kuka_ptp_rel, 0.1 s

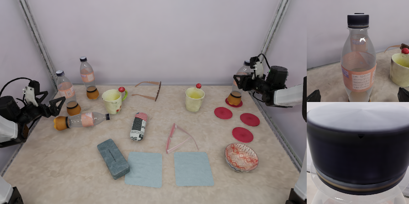R joints -9 122 76 35 -28 -4, 598 -418 164, 93 32 -16, 32 -95 -1, 61. L joints 19 105 37 66 43 1, 447 432 158, 91 -40 -3, -40 -91 0, 94. Camera -170 3 654, 76 0 -65, 0 -100 0

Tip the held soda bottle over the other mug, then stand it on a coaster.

R: PTP_REL {A1 -0.08, A2 0.06, A3 0.15, A4 -0.18, A5 -0.11, A6 -0.12}
R: GRIP(33.3)
L: PTP_REL {A1 -0.01, A2 -0.05, A3 0.04, A4 0.06, A5 -0.08, A6 0.13}
L: GRIP(95.0)
